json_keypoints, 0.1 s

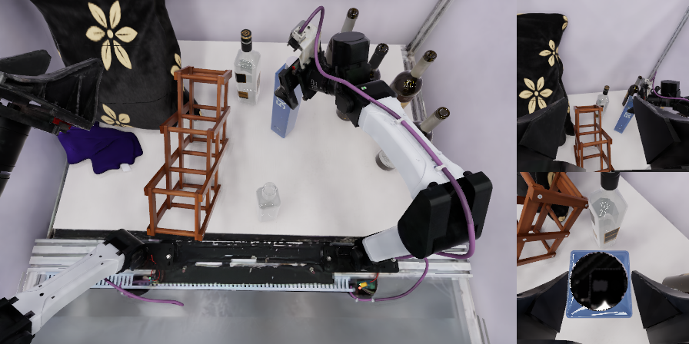R 419 -95 237, 58 68 -45, 77 -64 2, 81. L 208 219 547, 94 -29 19, -33 -92 21, 84. Camera -32 -23 830, 33 0 -94, 1 -100 0
{"right": {"points": [349.0, -176.8, 290.3, 379.7, -62.7, 235.6, 457.5, -127.3, 237.9]}, "left": {"points": [95.1, 253.4, 524.5, 190.8, 170.7, 558.1, 224.8, 266.8, 536.0]}}

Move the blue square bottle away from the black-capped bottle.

{"right": {"points": [347.3, -178.9, 274.3, 375.8, -64.9, 216.9, 455.1, -132.1, 216.9]}, "left": {"points": [95.0, 253.5, 524.6, 190.6, 170.7, 558.4, 224.6, 266.9, 536.2]}}
